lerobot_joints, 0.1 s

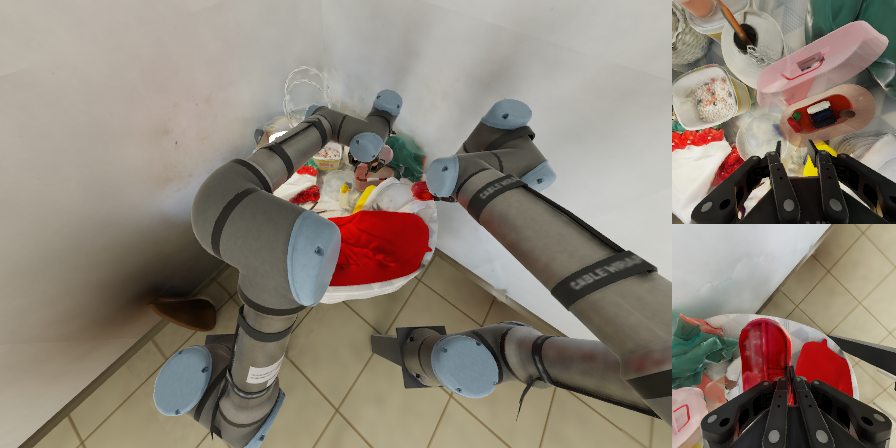R joints -82 -86 -114 -67 89 97, 464 -377 191, 4 -1 -100, -100 -2 -4, 5. L joints -118 -132 -63 -72 98 -7, 643 -143 119, 11 9 -99, -34 -93 -13, 45. Camera 78 -5 762, 46 -4 -89, -3 -100 3
{"right_j1.pos": -81.9, "right_j2.pos": -86.3, "right_j3.pos": -114.1, "right_j4.pos": -67.5, "right_j5.pos": 89.2, "right_j6.pos": 96.6, "right_grip.pos": 6, "left_j1.pos": -117.9, "left_j2.pos": -132.2, "left_j3.pos": -63.3, "left_j4.pos": -71.6, "left_j5.pos": 97.8, "left_j6.pos": -7.3, "left_grip.pos": 51}

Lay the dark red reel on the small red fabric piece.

{"right_j1.pos": -81.9, "right_j2.pos": -86.3, "right_j3.pos": -114.1, "right_j4.pos": -67.5, "right_j5.pos": 89.2, "right_j6.pos": 96.6, "right_grip.pos": 0, "left_j1.pos": -122.9, "left_j2.pos": -137.6, "left_j3.pos": -55.8, "left_j4.pos": -76.9, "left_j5.pos": 109.0, "left_j6.pos": -28.6, "left_grip.pos": 51}
